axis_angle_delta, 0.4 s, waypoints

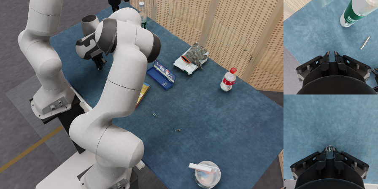R 272 304 21, -1 0 -100, 17 -99 0, 17. L 543 509 101, -1 0 -100, -40 -92 1, 18. Camera -108 -572 1064, 35 45 -82, 78 -62 0

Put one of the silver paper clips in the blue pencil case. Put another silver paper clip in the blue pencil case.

right position: 0.0 0.0 -0.4; rotation: -0.58 -0.81 0.02 0.4; gripper: 1.3
left position: 0.0 0.0 0.0; rotation: 0.31 -0.33 0.89 0.8
